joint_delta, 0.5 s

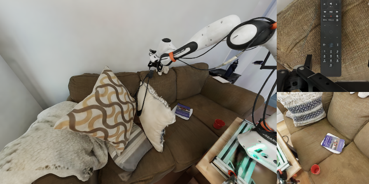R joints -1 49 6 -75 -27 147 -114, 850 28 449, 44 -16 -88, -66 -72 -20, 89. Camera 147 671 796, 69 -45 -57, -52 -85 5

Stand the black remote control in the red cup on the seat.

R503559504583503480485500
